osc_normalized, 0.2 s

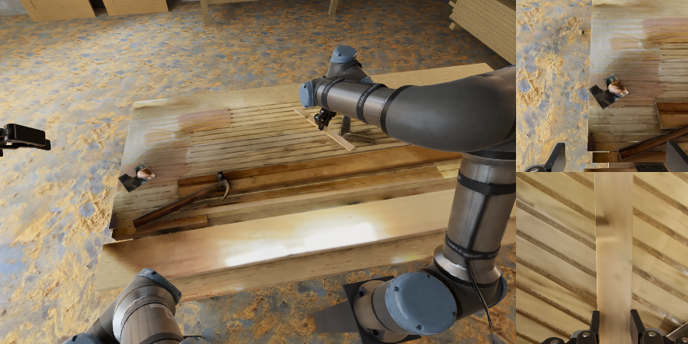R 676 -389 74, -1 0 -100, 51 -86 0, 29. L 382 411 435, 50 -1 -87, 0 -100 1, 88. Camera 1 -2 803, 55 -9 -83, -16 -99 -1

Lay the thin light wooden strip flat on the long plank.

[-0.262, 0.003, 0.003, 0.000, 0.003, 0.335, 1.00, 0.000, 0.000, 0.000, 0.000, 0.000, 0.000, -1.00]
